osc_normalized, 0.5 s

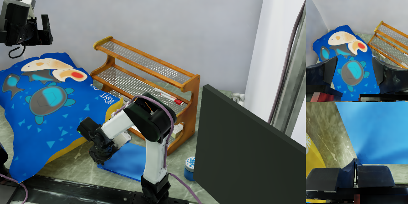R 150 -34 24, 48 17 -86, -46 -79 -41, 0. L 296 199 456, 95 10 -30, 13 -99 5, 88. Camera -710 -437 1030, 77 17 -61, 21 -98 0

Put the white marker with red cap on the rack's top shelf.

[-0.018, -0.060, 0.000, -0.015, 0.010, -0.003, 1.00, 0.000, 0.000, 0.000, 0.000, 0.000, 0.000, -1.00]
